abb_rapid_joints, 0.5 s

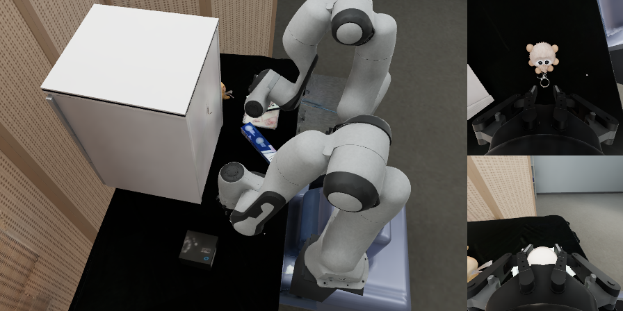R joints -22 9 24 -153 -78 118 113, 362 -411 93, -1 -84 -55, -100 1 0, 49. L joints -12 -2 3 -164 0 161 56, 354 191 62, 0 0 -100, -94 34 0, 38. Camera 219 681 1317, 14 -50 -85, -97 -26 0
T_ROB_R: MoveAbsJ [-22.3,8.8,23.6,-152.6,-78.1,117.5,113.3], vmax, fine, tool0;
T_ROB_R: g_MoveTo 49.0;
T_ROB_L: MoveAbsJ [-12.5,-2.2,3.4,-163.6,-0.4,161.1,55.7], vmax, fine, tool0;
T_ROB_L: g_MoveTo 38.2;

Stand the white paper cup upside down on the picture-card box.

T_ROB_R: MoveAbsJ [-22.5,8.8,23.5,-152.3,-77.6,117.9,112.9], vmax, fine, tool0;
T_ROB_R: g_MoveTo 85.0;
T_ROB_L: MoveAbsJ [-12.6,-0.1,3.4,-163.1,-0.9,162.9,55.7], vmax, fine, tool0;
T_ROB_L: g_MoveTo 38.1;
